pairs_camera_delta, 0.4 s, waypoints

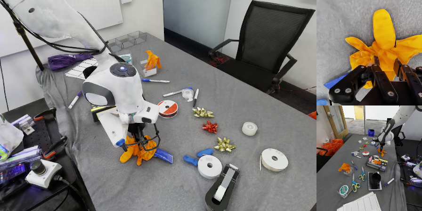R -74 153 726, 6 74 67, -52 -55 65, 31. Camera 624, -6 -74 -68

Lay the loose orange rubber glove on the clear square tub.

position x=-5 y=-45 z=-39 rotation rx=-0.1 ry=+0.0 rz=+0.2 grip=-31
